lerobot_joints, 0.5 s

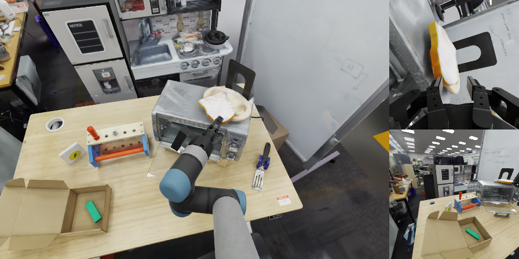R joints -206 -80 133 -217 -111 -68, 521 -205 318, 65 -72 -25, -5 -37 93, 39. Camera 162 11 914, 51 -20 -84, -35 -94 0
{"j1.pos": -206.2, "j2.pos": -80.2, "j3.pos": 133.0, "j4.pos": -216.8, "j5.pos": -110.9, "j6.pos": -67.8, "grip.pos": 46}

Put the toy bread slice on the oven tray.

{"j1.pos": -209.3, "j2.pos": -75.7, "j3.pos": 136.0, "j4.pos": -229.6, "j5.pos": -103.6, "j6.pos": -78.7, "grip.pos": 46}
